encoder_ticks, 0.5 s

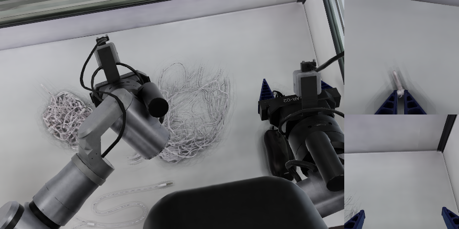R joints 22 -23 12 -143 2 57 -67, 339 -244 139, 81 0 -58, 0 -100 0, 83. L joints -32 16 -44 -91 -3 81 25, 430 87 13, 55 10 -83, 17 -98 -1, 9. Camera 141 18 1122, 17 -3 -99, -18 -98 0
2298,1784,2187,421,2071,2699,1284,83,1684,2234,1551,1012,2019,2966,2334,9

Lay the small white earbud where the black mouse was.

2298,1784,2187,421,2071,2699,1284,84,1685,2249,1561,911,2030,3055,2346,0
